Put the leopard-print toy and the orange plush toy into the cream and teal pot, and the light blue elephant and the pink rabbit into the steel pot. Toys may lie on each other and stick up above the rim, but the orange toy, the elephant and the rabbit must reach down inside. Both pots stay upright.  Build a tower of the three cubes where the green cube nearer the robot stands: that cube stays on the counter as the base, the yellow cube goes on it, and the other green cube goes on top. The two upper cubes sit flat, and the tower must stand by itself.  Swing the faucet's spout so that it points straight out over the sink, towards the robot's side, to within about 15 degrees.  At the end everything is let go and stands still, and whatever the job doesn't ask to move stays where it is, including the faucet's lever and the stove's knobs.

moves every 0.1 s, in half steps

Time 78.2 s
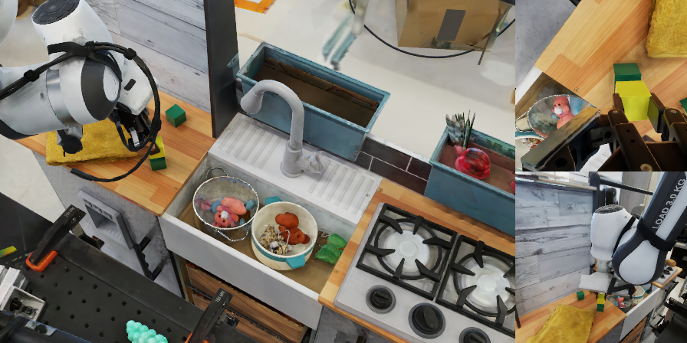C556 R449723413523597505479500598029e413571342

R499496496
R499496497
hold
hold
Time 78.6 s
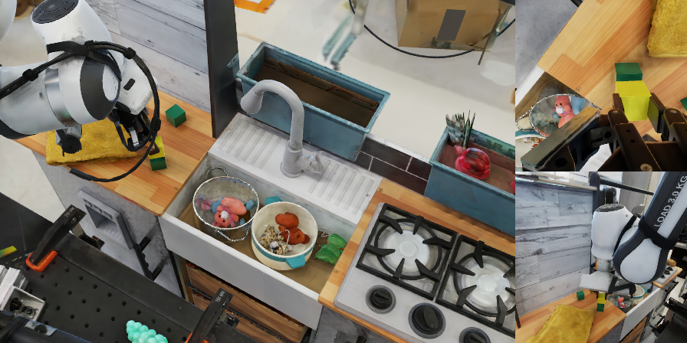C556 R449722413523597505479500598029e413570342

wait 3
R501508504499498504490
R499514508498496506490
R501516511498494508490
R504514512498494506490
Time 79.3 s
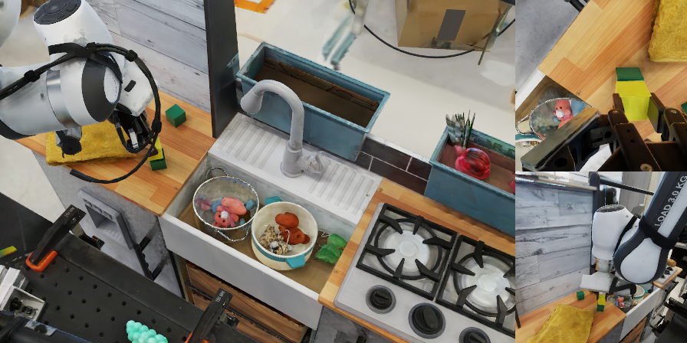C556 R448723412520598505478500597029e414570342

R506510513
R505510510
R502508507
R500508506
R502508507
R502508507
R502508507
R502512507
R504516508
